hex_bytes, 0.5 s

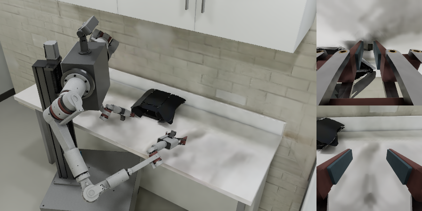R 126 1179 1418, 51 36 78, 84 1 -55, 63. L -179 1267 1742, 32 67 67, -90 -1 43, 19. Camera 1290, 0 56 83, 100 0 0

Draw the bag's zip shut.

8008008008008008002D980383580A800800800FFF
